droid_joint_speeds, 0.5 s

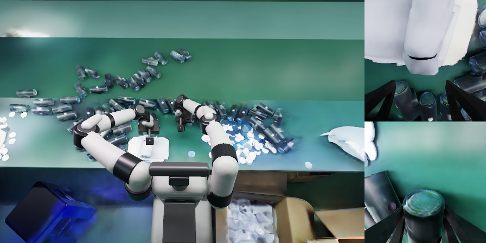R joints -62 -8 -87 -35 -37 -39 -77, 460 -45 26, -4 -47 -88, 8 88 -47, 47. L joints -80 52 -95 -102 -34 -32 -60, 337 194 115, -3 18 -98, -12 98 19, 67. Camera -162 -14 1233, 46 1 -89, 1 -100 0

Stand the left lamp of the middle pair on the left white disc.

[0.00, 0.00, 0.00, 0.00, 0.00, 0.00, 0.00, 0.60, 0.00, 0.00, 0.00, 0.01, 0.01, -0.01, 0.00, 0.37]
